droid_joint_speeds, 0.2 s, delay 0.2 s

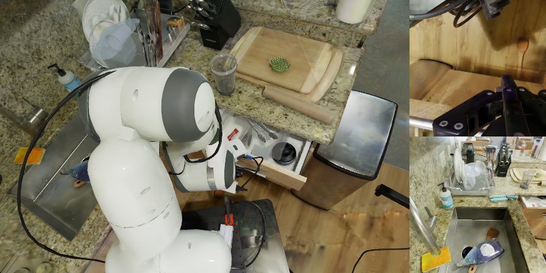R joints -5 25 -20 -162 -15 187 19, 293 -155 40, -4 -11 -99, 46 88 -11, 0. Camera -30 -154 983, 49 7 -87, -12 -98 -15

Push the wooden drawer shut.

[-0.01, -0.01, 0.00, 0.00, -0.01, 0.00, 0.00, 1.00]
